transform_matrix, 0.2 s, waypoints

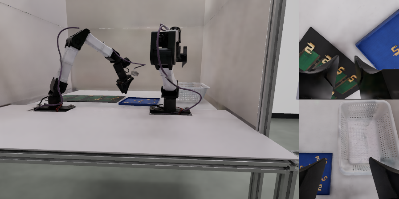R 233 -332 236, 90 -7 -43, -8 -100 0, 94. L 327 -1 54, 32 -32 -89, -72 -70 0, 36. Camera -890 -273 226, 98 8 -18, 8 -100 0
right matrix: 0.430 -0.076 0.900 0.233 -0.035 -0.997 -0.067 -0.332 0.902 -0.002 -0.431 0.236; gripper: 0.094
left matrix: 0.619 -0.719 0.317 0.327 -0.642 -0.695 -0.324 -0.001 0.453 -0.003 -0.891 0.054; gripper: 0.036

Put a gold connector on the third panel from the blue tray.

right matrix: 0.433 -0.068 0.899 0.233 -0.032 -0.998 -0.059 -0.331 0.901 -0.003 -0.434 0.236
left matrix: 0.501 -0.819 0.280 0.315 -0.717 -0.574 -0.397 -0.052 0.486 -0.002 -0.874 0.062
